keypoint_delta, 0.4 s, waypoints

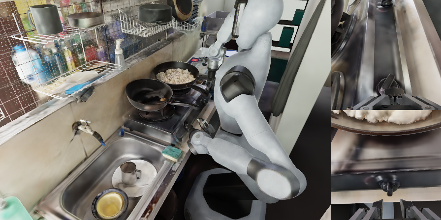R 295 719 1243, -5 100 -3, 50 5 87, 27. L 140 776 943, -7 44 90, 56 76 -33, 0. Camera 998, 0 57 82, 100 0 0

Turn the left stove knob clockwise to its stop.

R500500500502500504498500496 L497503505
